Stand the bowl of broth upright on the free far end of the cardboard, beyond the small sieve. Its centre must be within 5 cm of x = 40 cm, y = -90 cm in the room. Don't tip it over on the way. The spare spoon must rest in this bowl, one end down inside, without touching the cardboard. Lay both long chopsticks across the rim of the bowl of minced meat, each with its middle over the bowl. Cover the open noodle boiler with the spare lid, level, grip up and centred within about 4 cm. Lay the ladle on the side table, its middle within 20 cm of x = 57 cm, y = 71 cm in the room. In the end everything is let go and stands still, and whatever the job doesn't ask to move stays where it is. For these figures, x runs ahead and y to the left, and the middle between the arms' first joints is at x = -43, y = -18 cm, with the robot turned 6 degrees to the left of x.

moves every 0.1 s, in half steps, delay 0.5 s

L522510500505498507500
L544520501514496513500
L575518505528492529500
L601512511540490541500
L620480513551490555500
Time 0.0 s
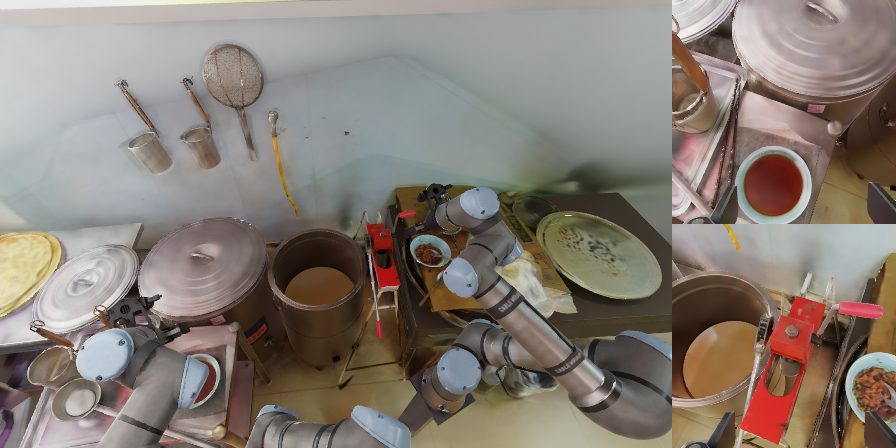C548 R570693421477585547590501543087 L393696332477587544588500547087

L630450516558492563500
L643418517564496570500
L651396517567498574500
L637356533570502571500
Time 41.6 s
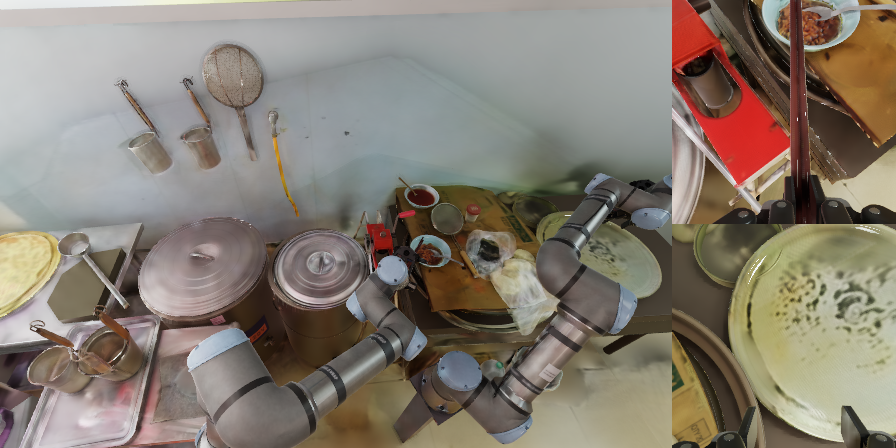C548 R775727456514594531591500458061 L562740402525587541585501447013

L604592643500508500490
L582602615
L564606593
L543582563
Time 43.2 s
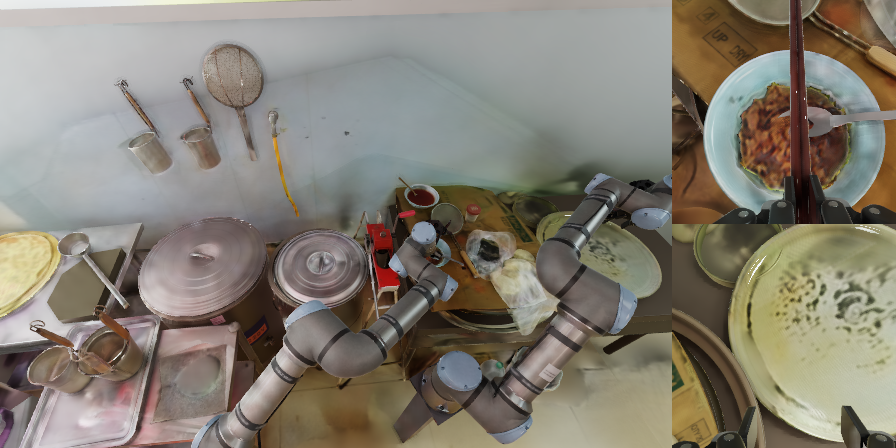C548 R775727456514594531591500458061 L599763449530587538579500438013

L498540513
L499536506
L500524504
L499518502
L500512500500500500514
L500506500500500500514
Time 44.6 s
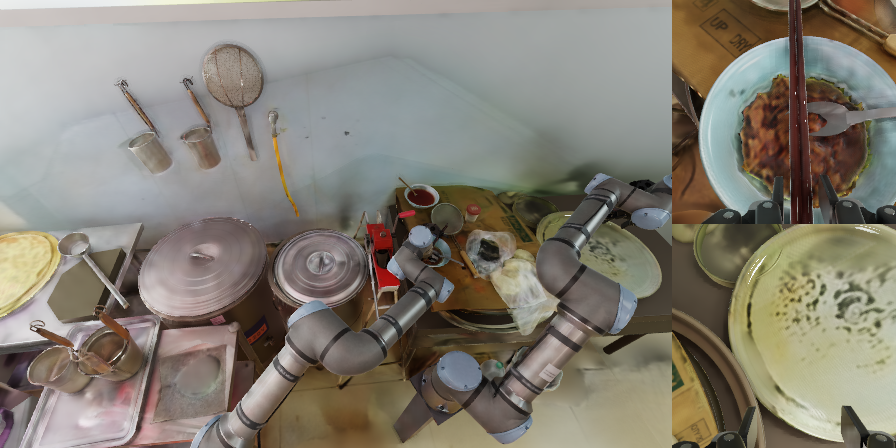C548 R775727456514594531591500458061 L599771452530587538579500438027

L480350399500500500530
L480364399500500500527
L484402426500500500518
L490434451500500500510
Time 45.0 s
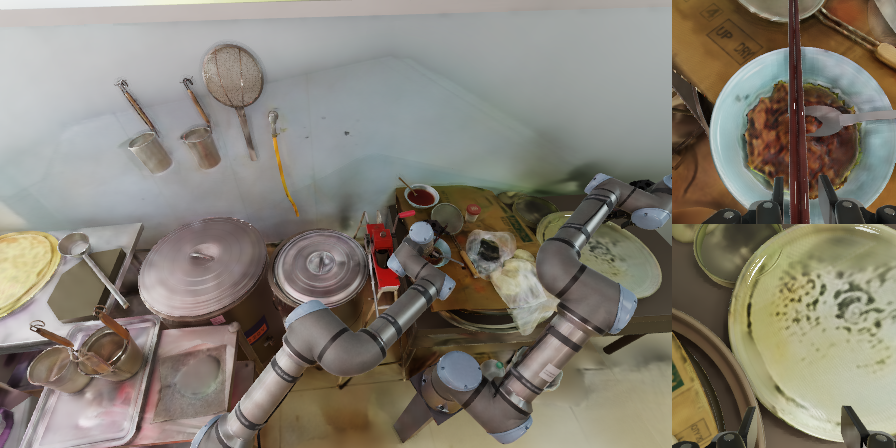C548 R775727456514594531591500458061 L598763450530588538578500438029

L494460471
L498478486
L499486493
L500490496
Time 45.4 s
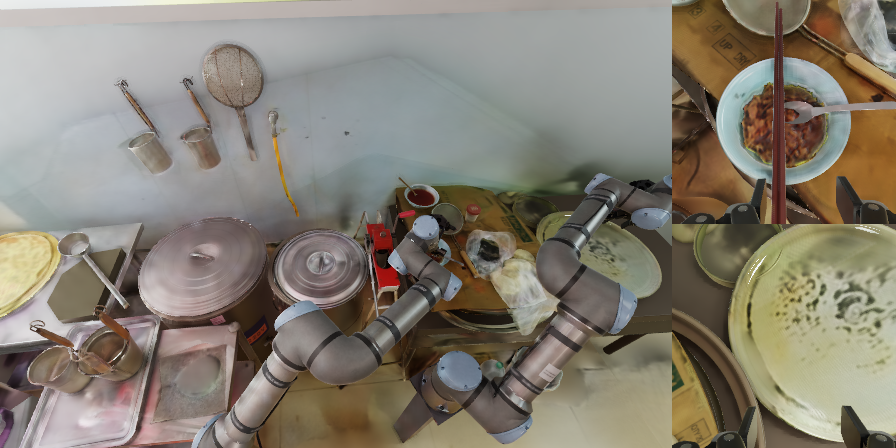C548 R775727456514594531591500458061 L596745439530588538578500438054

L499492497
L501494498
hold
hold
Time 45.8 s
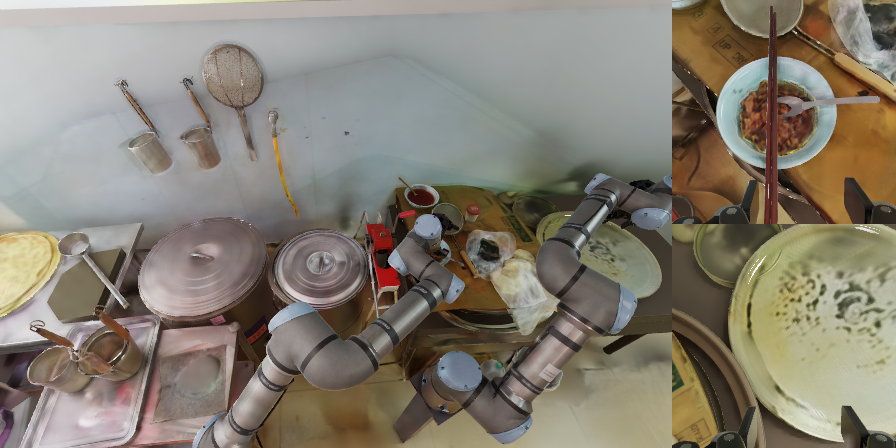C548 R775727456514594531591500458061 L595740434530588538578500438061

hold
hold
hold
hold
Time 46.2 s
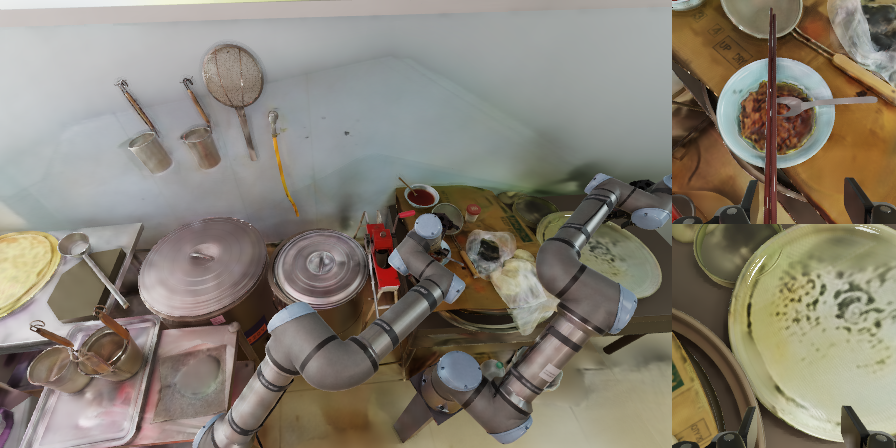C548 R775727456514594531591500458061 L595739434530588538578500438061

hold
hold
L499504502
L499504502
L500504500
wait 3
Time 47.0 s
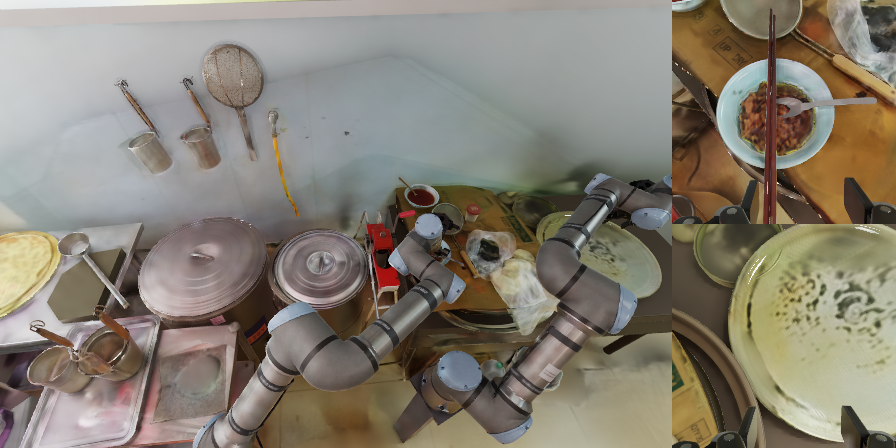C548 R775727456514594531591500458061 L595739434530588538578500438061

done
